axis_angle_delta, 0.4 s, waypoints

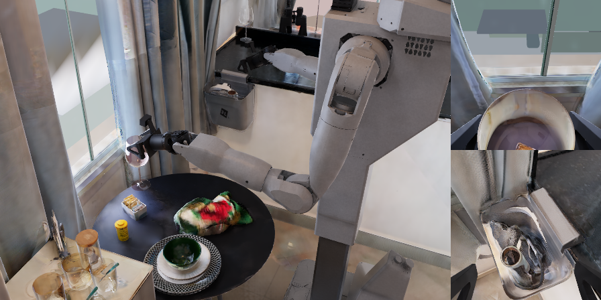R 671 -628 278, 75 -33 -57, -40 -91 -1, 88. L 726 291 347, 95 -1 -30, -1 -100 0, 76. Base. Camera -199 1527 1349, 34 -75 -56, -91 -42 0

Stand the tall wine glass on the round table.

right gripper: 9.0
left position: -0.5 -11.8 -9.4; rotation: -0.09 0.01 -1.00 4.5; gripper: 7.1
base: 0.0 0.0 0.0
